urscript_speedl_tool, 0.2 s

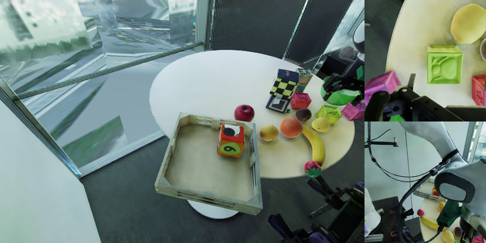R 587 424 512, 0 100 0, -95 0 30, 88. Camera 518, 0 72 69, 100 0 0

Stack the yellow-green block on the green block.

speedl(in_tool([0.000, 0.000, 0.007, 0.00, -0.01, -0.02]), a=5)
rq_move(4)
